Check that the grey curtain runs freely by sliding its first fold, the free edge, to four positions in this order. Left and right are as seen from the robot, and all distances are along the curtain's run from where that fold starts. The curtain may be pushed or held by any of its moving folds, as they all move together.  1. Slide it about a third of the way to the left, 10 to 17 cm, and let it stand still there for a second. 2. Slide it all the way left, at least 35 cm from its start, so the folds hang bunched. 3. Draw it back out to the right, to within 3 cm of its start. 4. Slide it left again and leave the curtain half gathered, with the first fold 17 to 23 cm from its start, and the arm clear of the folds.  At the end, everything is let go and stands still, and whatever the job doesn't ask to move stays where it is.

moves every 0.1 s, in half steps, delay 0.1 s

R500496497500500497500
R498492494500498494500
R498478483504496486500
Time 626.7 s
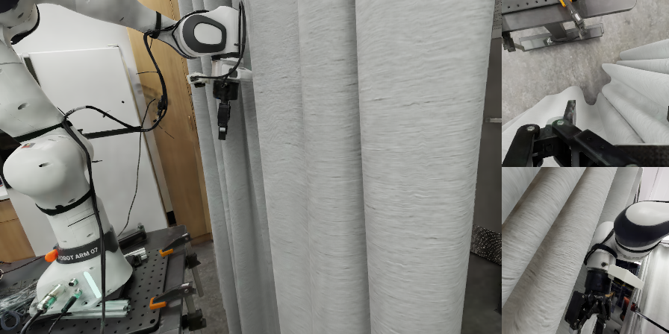C518 R469538445475597498495500600088e382443391

R496464471504494478500
R498442443508490466500
R497428418510488457500
R500416391512488450500
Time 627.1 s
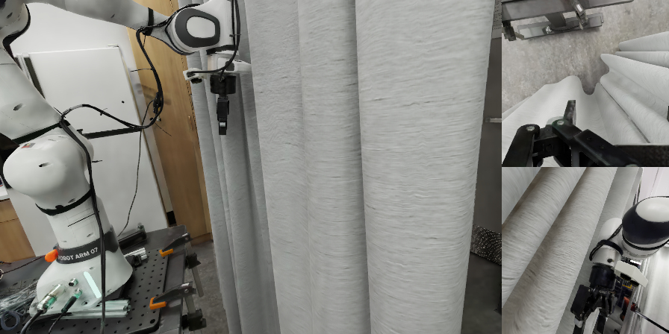C518 R470533442483599500492499600088e375444389

R504410374512486447500
R509410365512486447500
R515416362510486448500
R522422364510486451500
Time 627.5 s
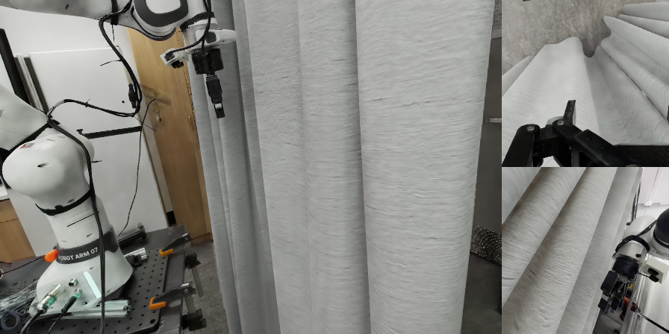C518 R474519426507600506485495599088e356448381

R527426367509488452500
R534430369510488454500
R541432371509486455500
R548434373509486455500
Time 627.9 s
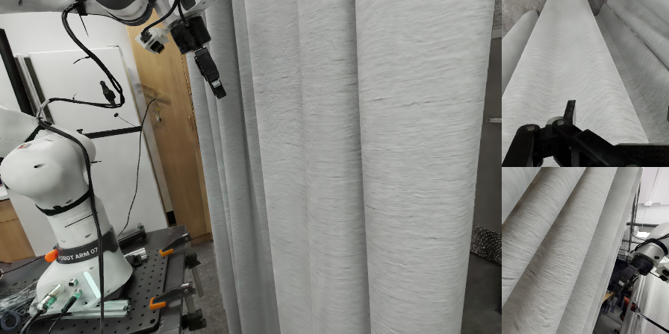C518 R480506406529595513479493597088e343456375

R553436376506486455500
R563438381506486455500
R568438384506488455500
R578440392507486454500
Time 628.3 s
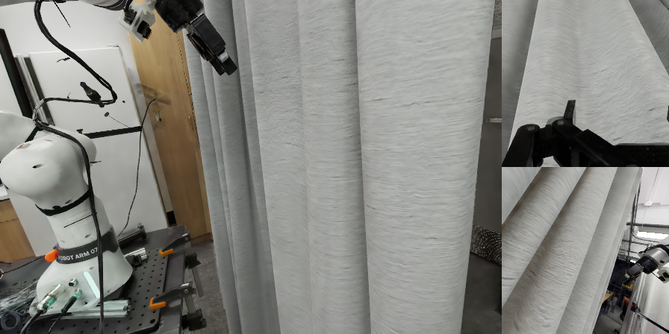C518 R489495388549585520472494596088e338459370

R586440398507486454500
R587446421509484455500
R590454439510484460500
R582466460508486466500
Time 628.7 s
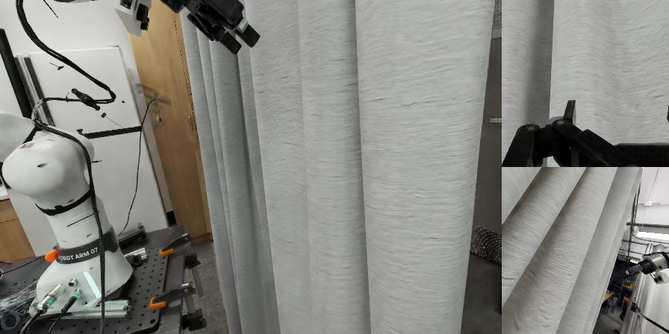C518 R501487371566571526466497594088e340461363

R575474474505490472500
R558480484503492479500
R543484491502494485500
R527488495501496489500
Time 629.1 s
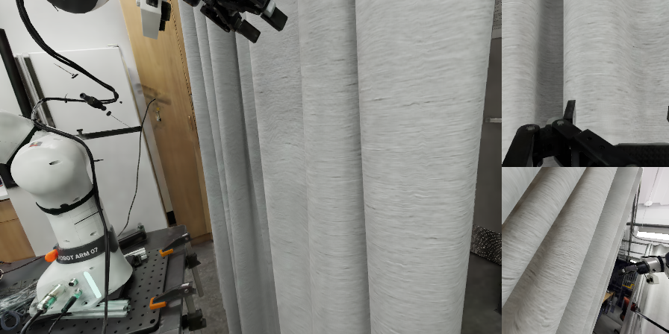C518 R510484367573561531461499592088e345461355

R517490495499498493500
R512492495
R509494495
R509494495
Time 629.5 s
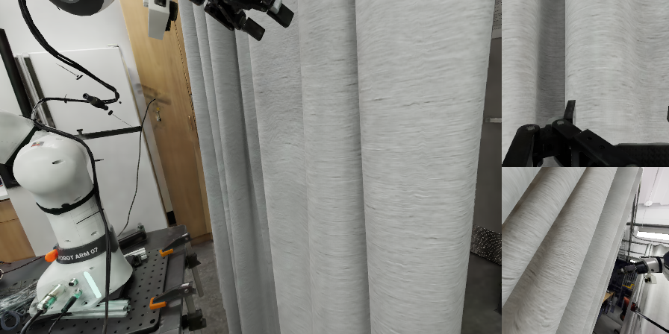C518 R512483367574559532461500592088e347460354

R510496496
R507496496
R506498498
R504498499
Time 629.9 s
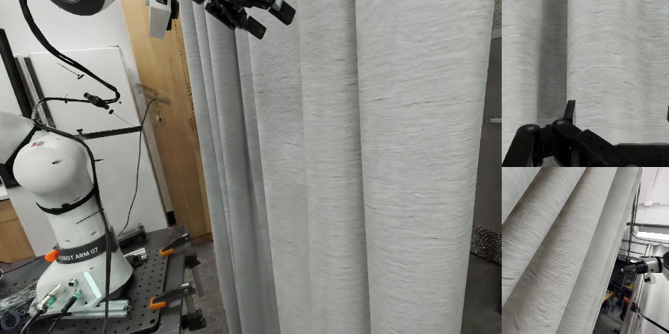C518 R512482366575558532460501592088e347460354

hold
hold
hold
hold
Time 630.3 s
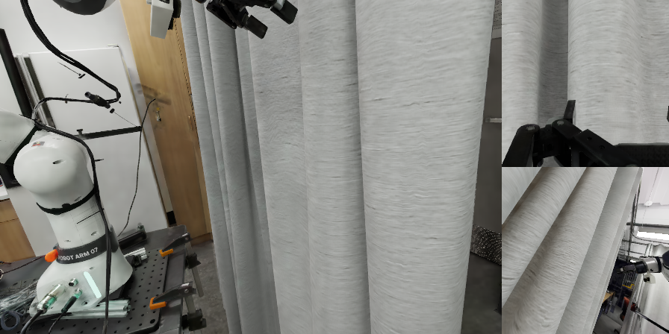C518 R513482366575558532460501592088e348460354

hold
R504500502
R511500504
R529500506
R545502509
R560502511
R572502512
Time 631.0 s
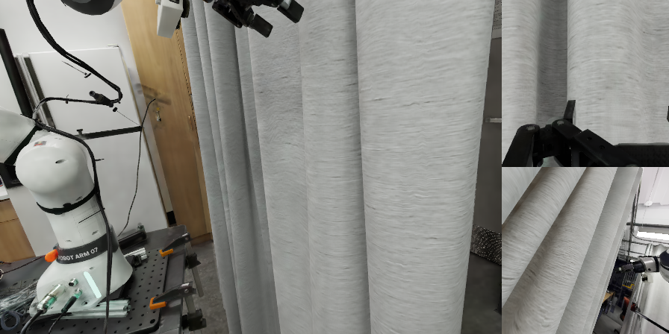C518 R516482367575557533460500592088e351459353

R569502512
R562502512
R543500513
R527498516
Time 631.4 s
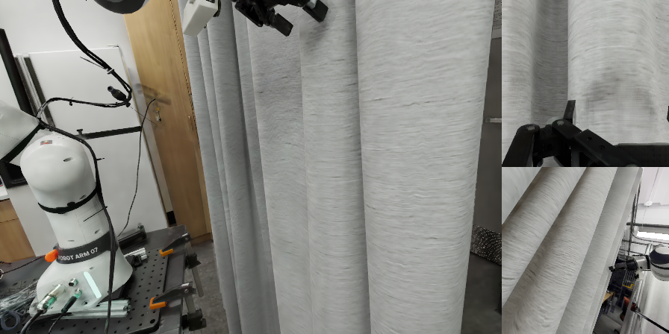C518 R526483370575557533460500591088e360455353

R507498517
R495498518
R483496529501500502500
R475498538
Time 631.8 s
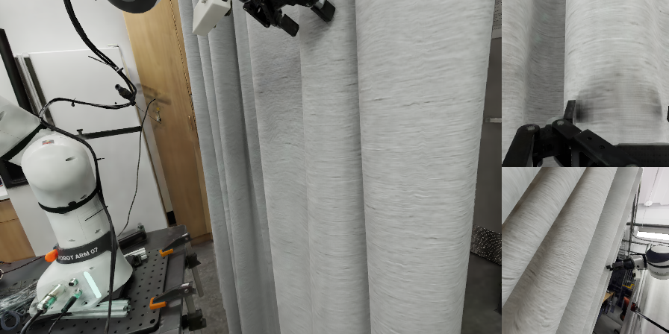C518 R528483372575558532459502591088e363453354

R464500559503498500494
R452500579503496500494
R446500596503494500492
R442502607503494500500
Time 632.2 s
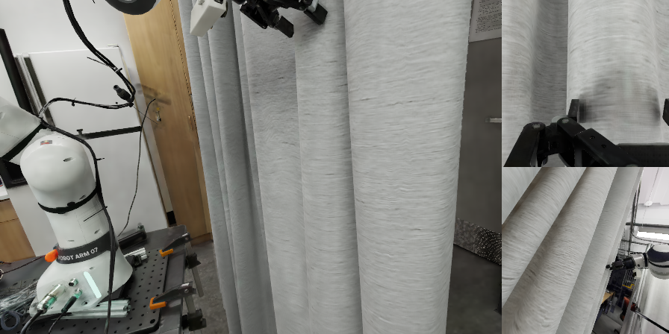C518 R526482378574558533458501591082e361453355

R445504599503496500495
R449504587501496502500
R454506569
R459506557
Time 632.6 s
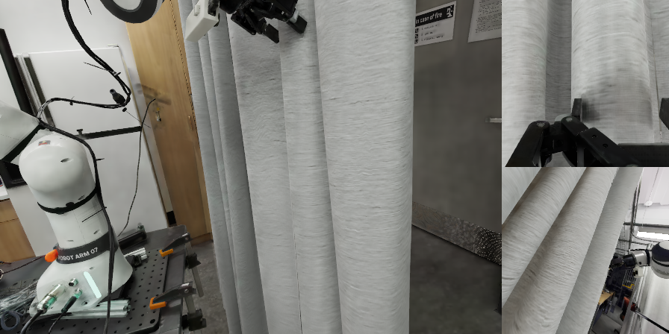C518 R521482391573558536455501589077e357454357

R465506539500500500500
R468506528
R472506517
R475506511
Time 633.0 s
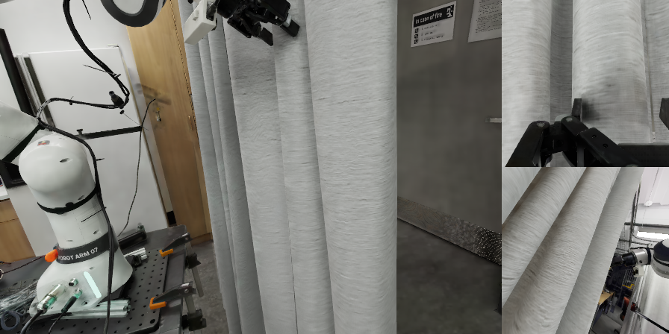C518 R519482397573558537454501589077e356454357

R475506498
R475506487
R477506489
R478508487
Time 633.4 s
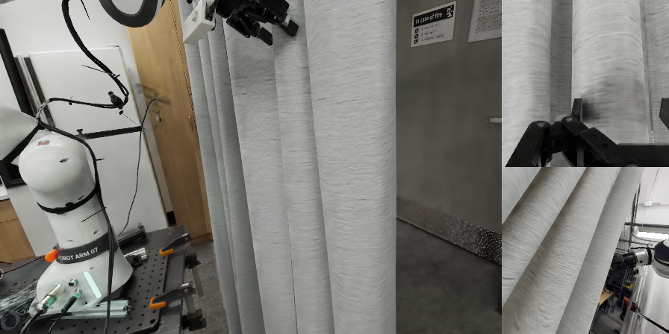C518 R518481397573557537454501589077e356454357

R479510492
R481512493
R481512493
R481512493
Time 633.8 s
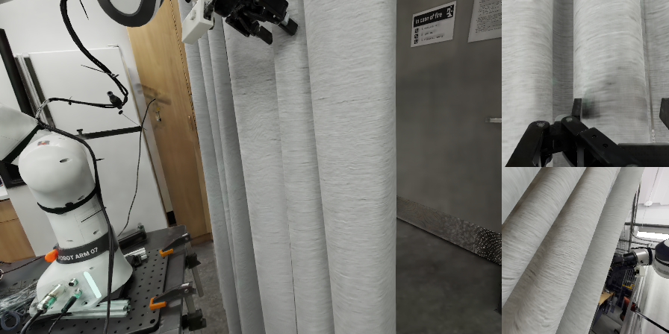C518 R518481396573557537454501589077e355455357

R482510495
R485506498
R490502501
R494500502
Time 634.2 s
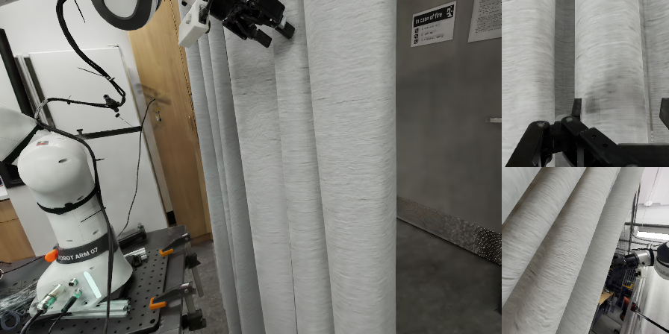C518 R516482395573557537454501589077e353456356

hold
hold
hold
R504500499
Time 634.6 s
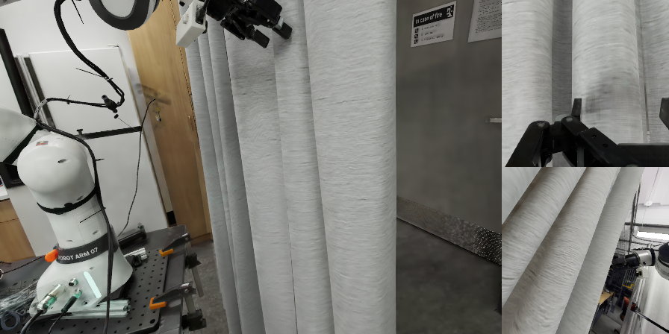C518 R515482395573558537454501589077e353456357

R504500499
R504500499
R504500499
R504500499
R504500499
R504500499
R504500499
R504498499
R504496499
R502496499
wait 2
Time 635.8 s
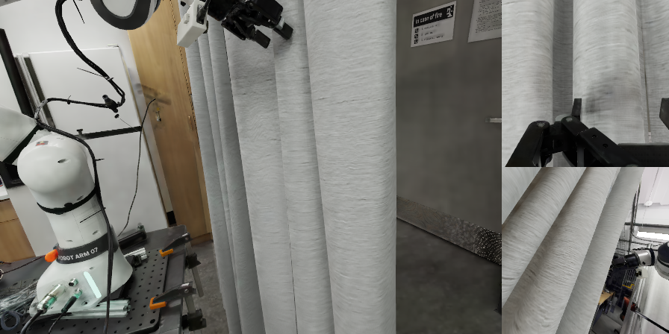C518 R516482395573558537455501589077e353456357

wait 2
R501500507
R501500513
R497500524500498500500
R494500532
R483500550502494499490
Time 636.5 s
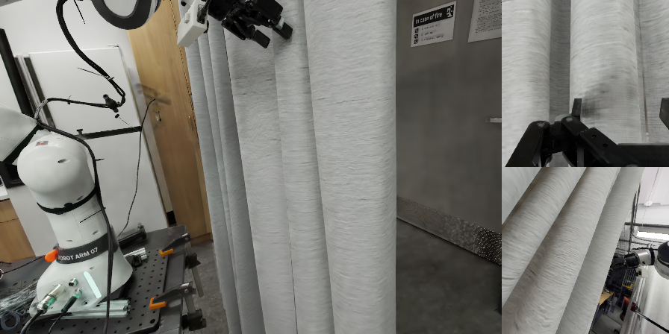C518 R515482397573558537454501589077e353456357

R475502565502490499490
R460502597502484499483
R447504621503480500492
R441504639504476499484
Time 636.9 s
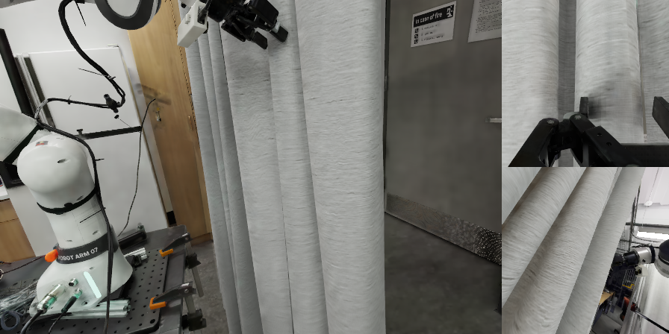C518 R514482403572559538452502588062e353455358

R437506649506474500491
R441506642506476500486
R446508633508478501494
R453508613508480501490
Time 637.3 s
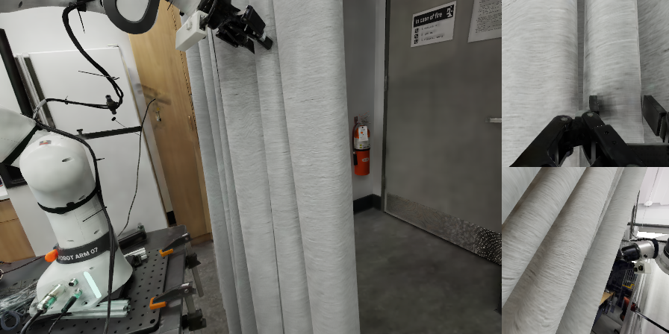C518 R507481422567559544443503582045e353455357

R460508599507482499495
R469506583507488499495
R473506572507492499500
R479504558507494499500
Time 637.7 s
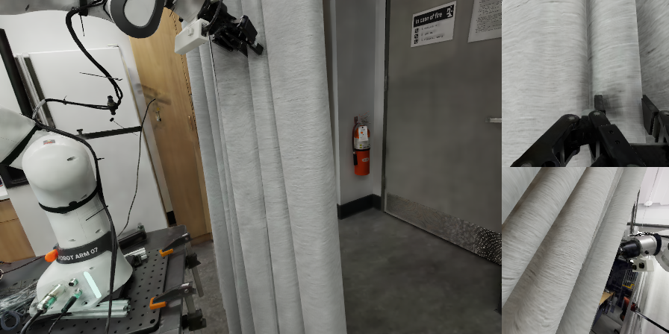C518 R503482434564559549438503578038e355455357

R481506546507496499500
R485506534507496499500
R487506527507496499500
R489506523506496500500
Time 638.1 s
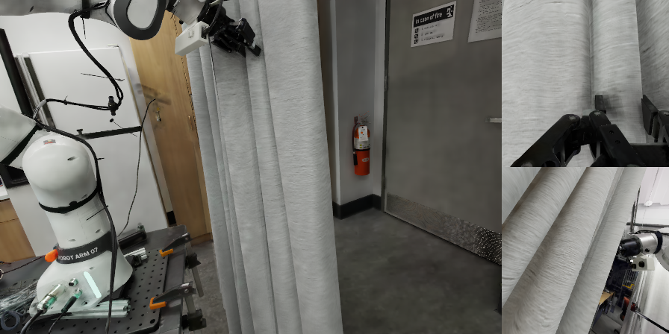C518 R502482438564559549437502578037e355454358

R489504523506496500500
R489504523506496500500
R489504523506496500500
R487504522504496499500
R489504521
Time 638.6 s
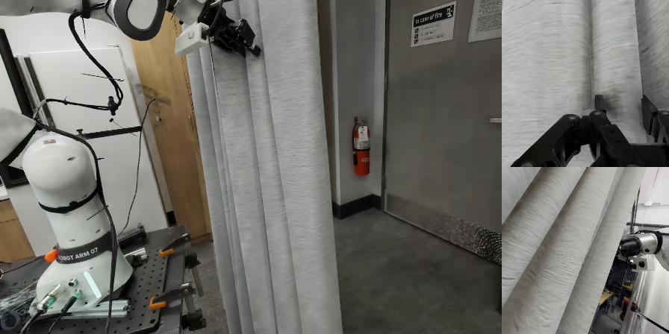C518 R502482439563559550437501578037e356454357

R489504521
R490504519
R494504505
R499504490
R500504482
R500504473
R506502458502500499500
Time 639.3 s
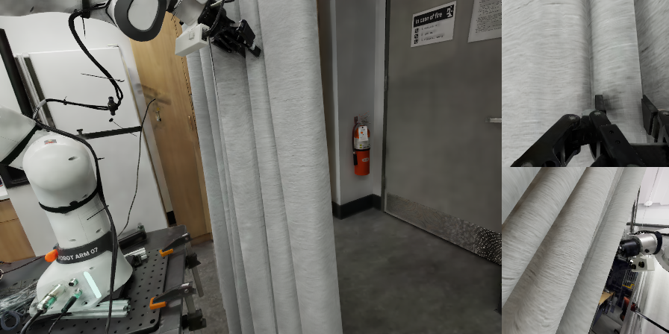C518 R502482439563559551437500578037e356455357

R511502443500504497500
R521502421500510497500
R529502403500514497500
R540502379497520497506
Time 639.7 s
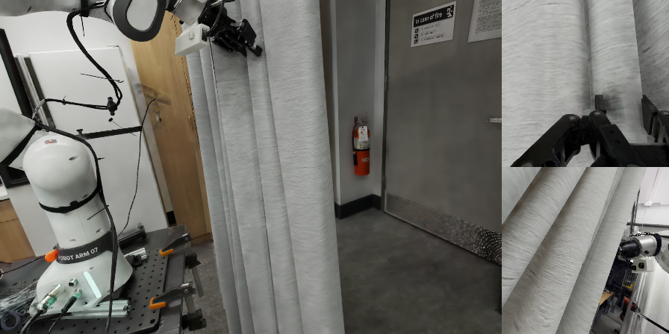C518 R503482435564558551438499579037e355455356

R550502363496524495506
R558502348495528497511
R564500340495532497506
R569498333495530497512
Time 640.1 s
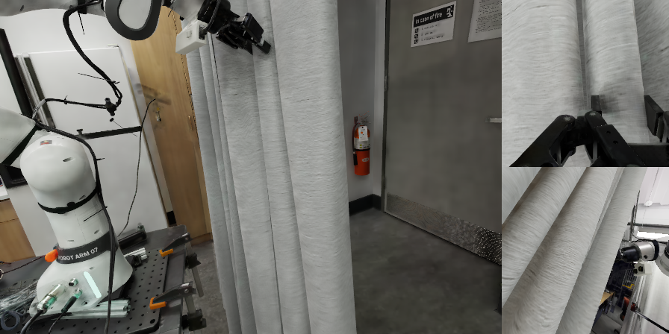C518 R508483420568558545447497585047e353456357

R573496332492528497507
R576496332492524497514
R579494332492522497508
R579494335492516497512
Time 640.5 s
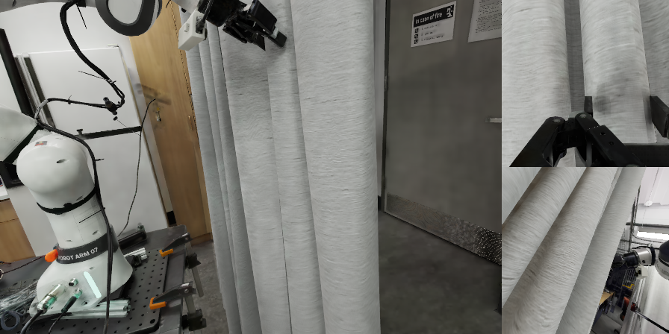C518 R515483400573557537457497590062e353455358

R576492338492512497505
R573492353490508498509
R568492371493504498500
R561492396494502500505
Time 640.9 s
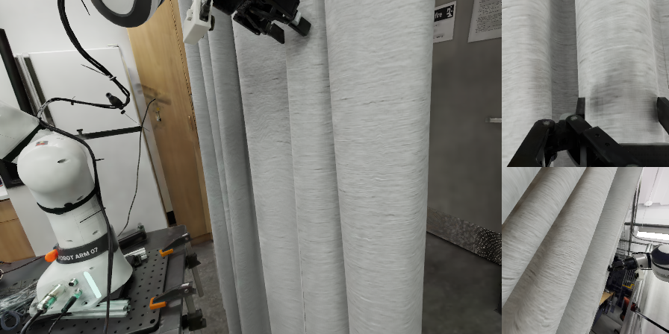C518 R522483379576557532463498593073e357454357

R552490414
R545490436
R538490453
R532490467
